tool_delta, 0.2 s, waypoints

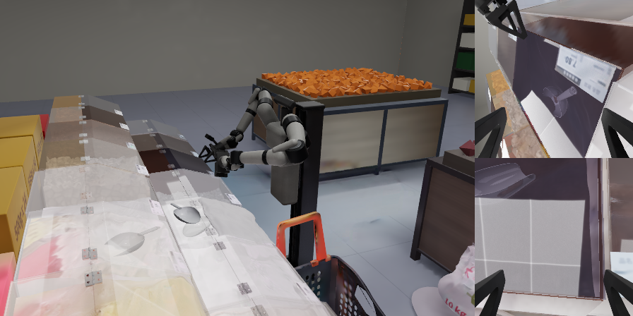R -193 815 2227, -81 44 -39, -42 4 91, 90. L -105 752 1948, -42 49 76, 1 84 -54, 87. Base. Camera 778, 0 34 94, 100 0 0

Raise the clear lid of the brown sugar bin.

R508493496503500501499 L500500500502500500502 B500500500
